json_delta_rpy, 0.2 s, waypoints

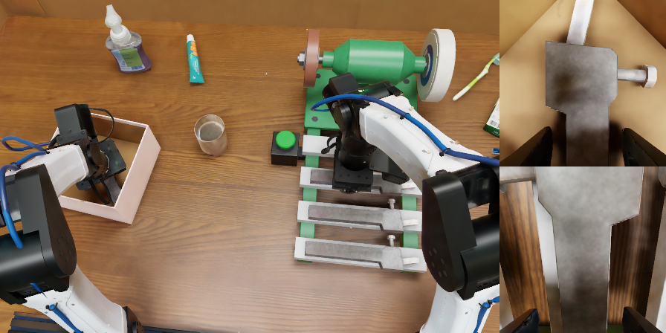R 336 -131 62, -2 -3 -100, -100 7 1, 54. L 366 387 20, 35 23 -91, 55 -84 0, 43. Camera -4 2 846, 42 7 -91, 5 -100 -6

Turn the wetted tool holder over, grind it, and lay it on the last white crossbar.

{"right": {"position": {"x": 0.0, "y": -0.1, "z": 0.0}}, "left": {"rotation": {"roll": -0.4, "pitch": 0.0, "yaw": 0.0}, "grip": 0.00}}
